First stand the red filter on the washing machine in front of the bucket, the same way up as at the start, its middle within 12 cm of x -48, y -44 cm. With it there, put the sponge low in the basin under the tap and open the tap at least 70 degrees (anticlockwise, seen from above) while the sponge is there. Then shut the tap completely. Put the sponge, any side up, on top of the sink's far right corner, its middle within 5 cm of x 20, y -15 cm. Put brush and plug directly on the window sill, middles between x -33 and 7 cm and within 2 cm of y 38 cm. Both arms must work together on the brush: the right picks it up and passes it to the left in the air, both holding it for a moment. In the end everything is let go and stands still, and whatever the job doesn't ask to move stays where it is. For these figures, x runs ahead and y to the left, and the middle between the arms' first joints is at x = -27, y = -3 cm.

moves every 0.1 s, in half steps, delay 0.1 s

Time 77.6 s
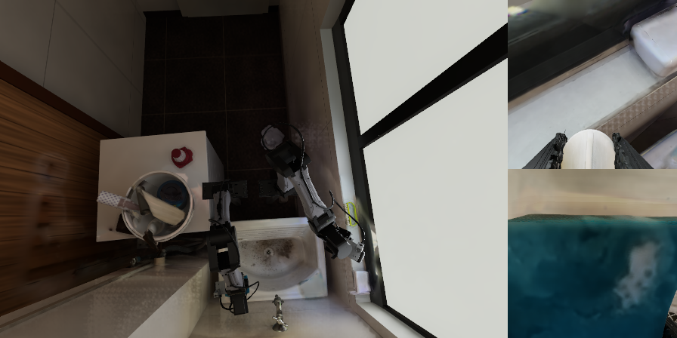C578 R479797167489595470485528595066 L595739219569561462450502414025

R484524477496506506500 L556516476496506498500
R483520481496506506500 L536522477496506496500
R483518481498506506500 L526528480496504498500
R483512481498504506500 L517532487
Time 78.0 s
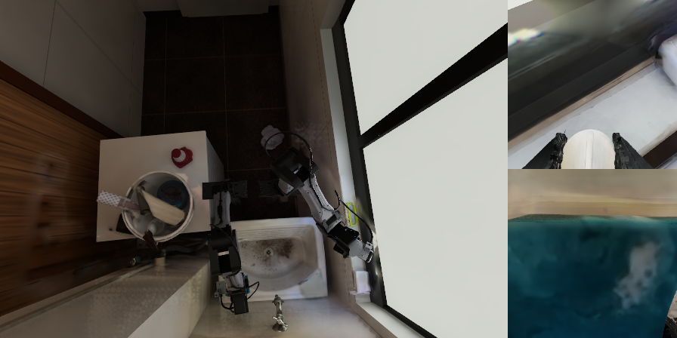C578 R479801166489595470486528595066 L603742217569560460449501414025

R483506483498504506500 L512540495
R483502487498504506500 L510540497
R483502489498504506500 L510538499
R485502489498504506509 L508530499
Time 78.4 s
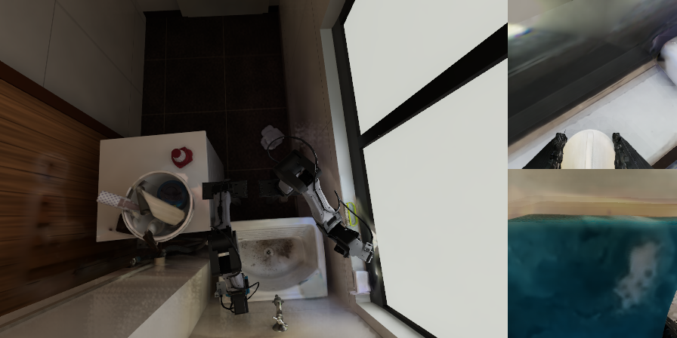C578 R479802166489595470486529595066 L604746216569559458448500415025

R483502489498504506500 L506526500
R485502491500504506514 L504522500506500502516
R488500495500502506500 L502524502506500502516
R494500498500502504496 L502524502506500504510
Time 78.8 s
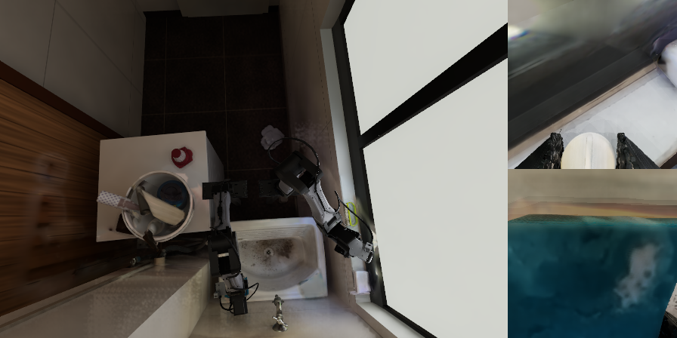C578 R478802164488594469487530595076 L605746216570558457448500415035

R498500504502500502492 L502526504506498504500
R500502504502500500504 L500512504506498504500
R502500504502500500505 L496496506
R502500504502500500506 L491476507
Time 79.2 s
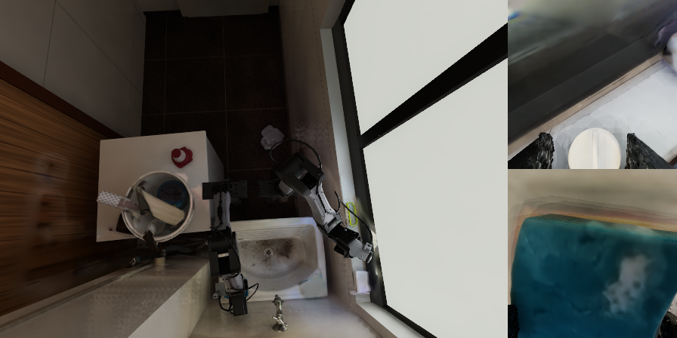C578 R477802164486594468487530595076 L605748216569559458448501415040

R502500504 L487464509
R502492506 L477444514
R502482506 L469428516
R502466506 L456416521
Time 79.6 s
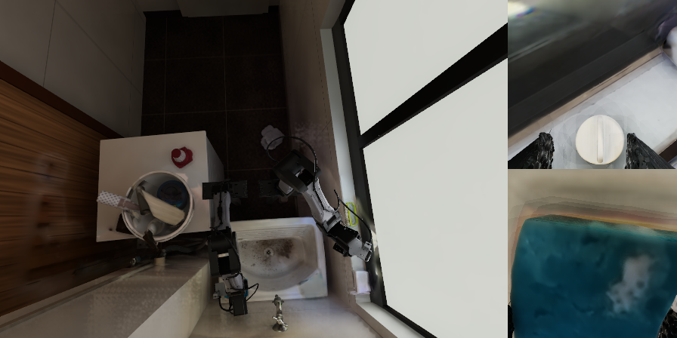C578 R477802164486594468487530595080 L603745218568561459448501415040

R503452510 L444416526
R503426514 L444430528
R505402516 L449444532504494504500
R506380527496500500510 L468468528506492504500
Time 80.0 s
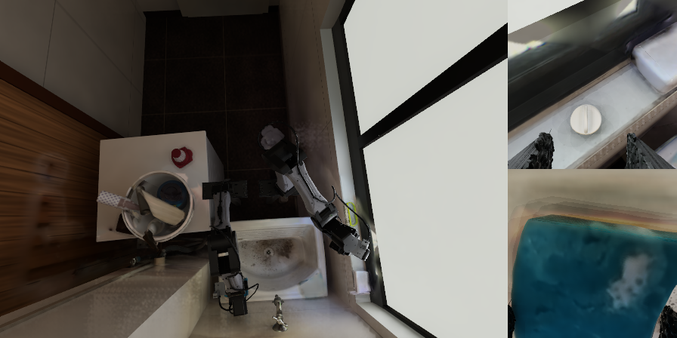C578 R477799165486594470488528595080 L596733220568558456445501416040

R507376541498500500510 L482482521506492504500
R504394550500500500509 L493488516504492502500
R508414553 L495482510502492502500
R509448545 L497478508500492500500
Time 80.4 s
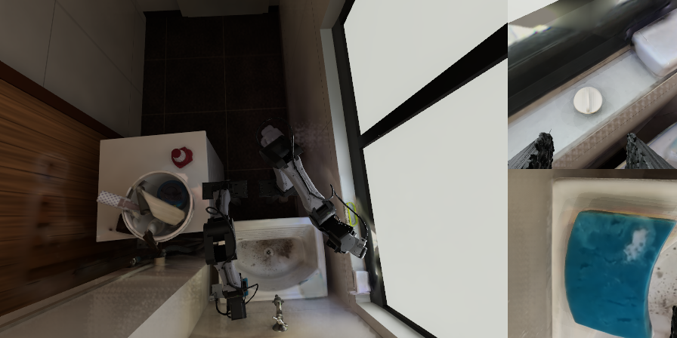C578 R476782167486593467489532594092 L593733222567561458445502416040

R509470535506496500500 L498476506498492500500
R510484529504496500500 L500480504498494498500
R510484525 L500488504
R511484521 L500494504
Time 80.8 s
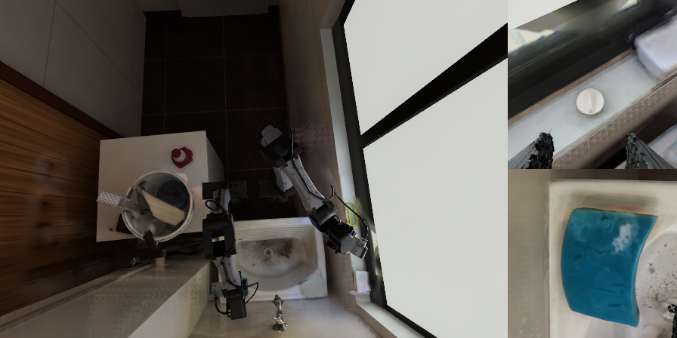C578 R476780169485594468489530595093 L593731223568561459448502415040

R511480517 L500496502
R509480511
R506482504 L500496498
R502492502
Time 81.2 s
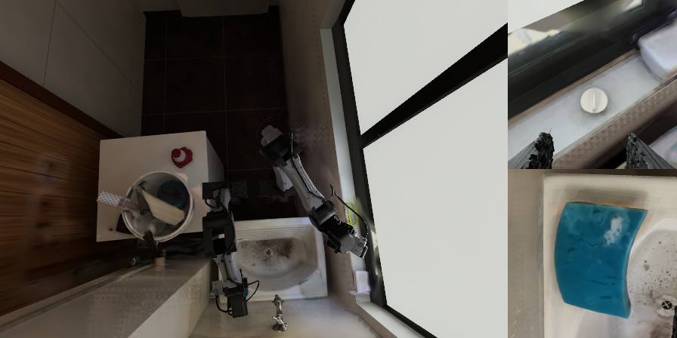C578 R477778171486594468488530595093 L593730223569561460449502414040

R500502504
R500506504
R500504502
hold
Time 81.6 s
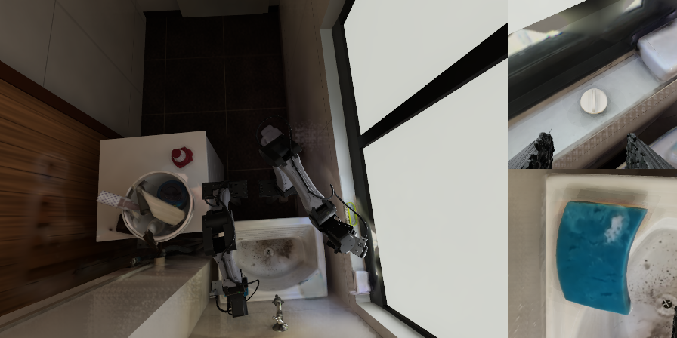C578 R477777172486594468488530594093 L593730223569561460449502414040

hold
hold
hold
hold
